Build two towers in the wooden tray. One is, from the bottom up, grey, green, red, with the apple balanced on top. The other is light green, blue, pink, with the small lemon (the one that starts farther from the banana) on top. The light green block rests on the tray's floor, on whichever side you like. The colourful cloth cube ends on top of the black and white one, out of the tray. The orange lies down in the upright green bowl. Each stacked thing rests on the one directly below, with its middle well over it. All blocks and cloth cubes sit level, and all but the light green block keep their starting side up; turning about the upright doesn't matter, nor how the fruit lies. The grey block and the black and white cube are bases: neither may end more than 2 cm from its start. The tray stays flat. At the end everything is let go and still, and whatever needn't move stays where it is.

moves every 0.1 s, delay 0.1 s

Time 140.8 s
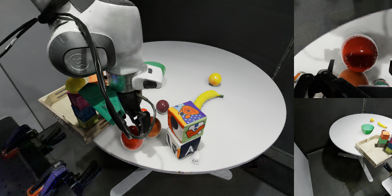C541 R483608332500600500434500575089e415454305

hold
R498500499
R498500499
R498500499
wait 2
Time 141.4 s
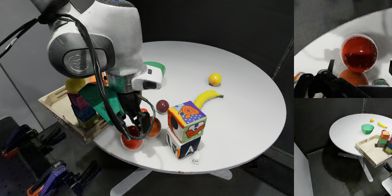C541 R483609332500600500434500575089e416454305

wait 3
R500501501
R501504501501499499500
R502507502
R502510501
R502510500
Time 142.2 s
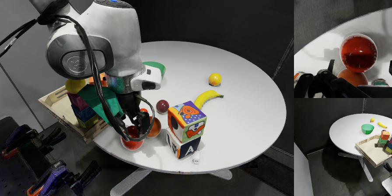C541 R483609333501600501434500575089e416455305

R502511500
R503511500
R503512501
R504513501
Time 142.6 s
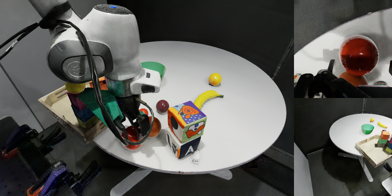C541 R483612332501600501433500575089e417456306

R504510501
R504510501
R505511501
R505512502
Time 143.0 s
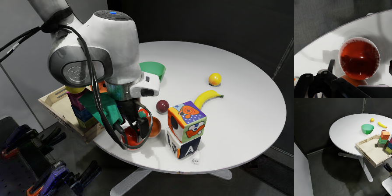C541 R482614332501600501433500575089e419457307

R506513502
R506514502
R506512502
R506512502
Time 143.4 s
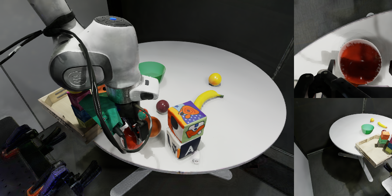C541 R482617332501600501433500575089e421458308

R506512502
R506513502
R505514502
R505514502
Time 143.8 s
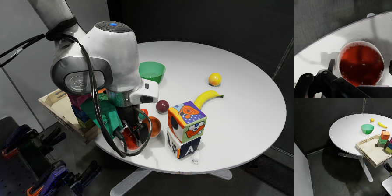C541 R482619332501600501433500575089e422460309

R505513502500500501500
R506510502
R506507503
R507505503
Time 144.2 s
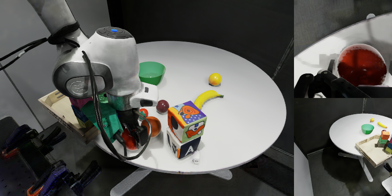C541 R481622332501600500433500575089e424461310

R506504503
R506504503
R505504503
R505503502
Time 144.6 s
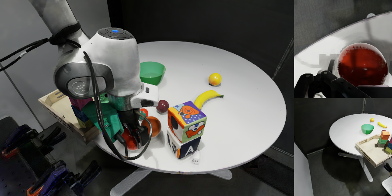C541 R482622332501600501433500575089e425462310

R503503501
R501502500
R500500500
hold
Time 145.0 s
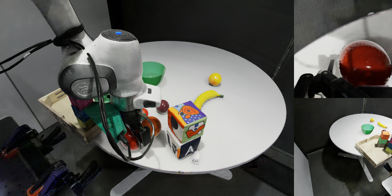C541 R483623332501600501433500575089e426463311

hold
R498498500
R498499500
R498499500
R498499500
R498499499
R499498500
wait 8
